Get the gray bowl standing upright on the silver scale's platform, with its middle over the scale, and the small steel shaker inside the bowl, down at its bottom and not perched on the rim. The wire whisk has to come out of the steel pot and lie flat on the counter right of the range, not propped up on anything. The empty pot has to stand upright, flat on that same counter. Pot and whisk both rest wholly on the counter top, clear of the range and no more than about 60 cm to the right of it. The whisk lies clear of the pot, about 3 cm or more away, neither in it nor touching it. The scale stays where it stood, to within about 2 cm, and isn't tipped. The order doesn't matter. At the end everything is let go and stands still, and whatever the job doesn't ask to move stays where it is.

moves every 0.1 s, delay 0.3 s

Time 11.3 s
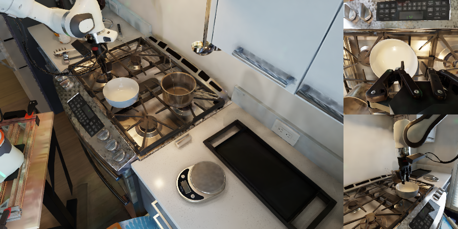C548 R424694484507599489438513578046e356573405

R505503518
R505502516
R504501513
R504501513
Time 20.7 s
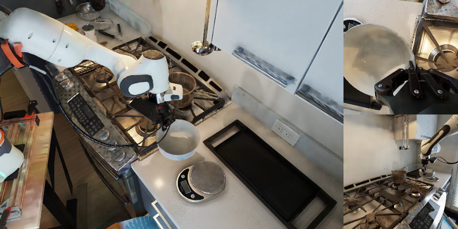C548 R497707410509599491429512569005e388589388

R540507465500498500496
R540507465
R541508464500497500496
R539508466
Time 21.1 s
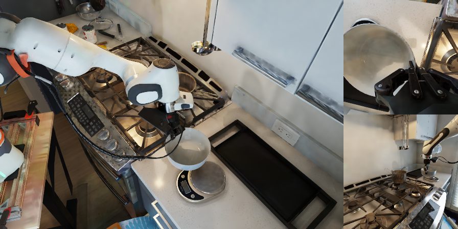C548 R507708398509599491427513567005e393595384

R536508470
R532508476
R525513484
R519517490
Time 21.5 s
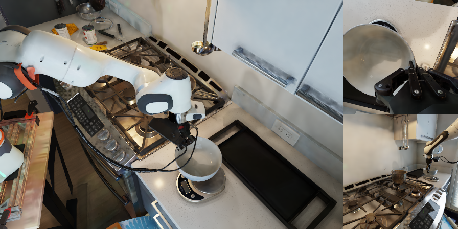C548 R515708388509599492426512566005e398601381

R515519494
R511518496499499499496
R510515496
R510513495
